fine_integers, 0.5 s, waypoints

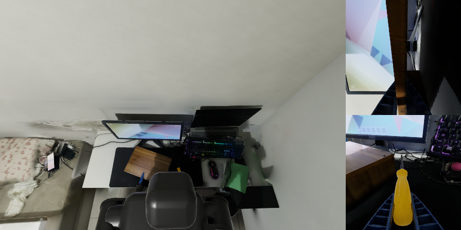R 194 -103 58, 92 30 -27, 31 -95 0, 26. L 220 181 74, 99 -17 0, 0 0 -100, 11. Camera 76 -38 1239, 48 -1 -87, -2 -100 0
19366,-10349,5836,-23286,-3659,-17741,2634,21981,18144,7384,-11228,13304,-13325,1091

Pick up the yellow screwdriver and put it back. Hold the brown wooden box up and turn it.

19286,-10362,3980,-23292,-3469,-17914,0,22092,18529,7115,-11329,13286,-13213,0
